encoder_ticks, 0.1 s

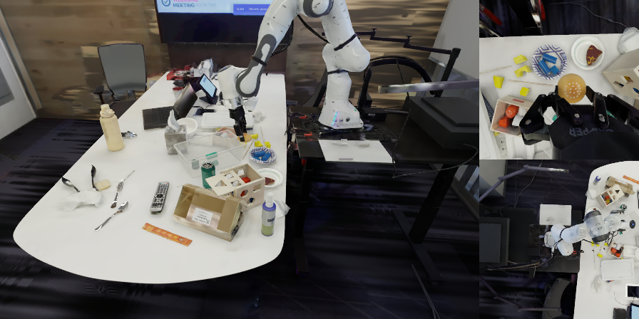R joints 26 30 -10 -125 18 139 9, 461 156 168, -27 5 -96, 14 99 1, 67. Camera 416 1377 838, 5 -83 -55, -100 -5 0
2345,2390,1939,627,2257,3635,2150,67

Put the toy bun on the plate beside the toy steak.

2427,2336,1982,478,2279,3774,2240,27
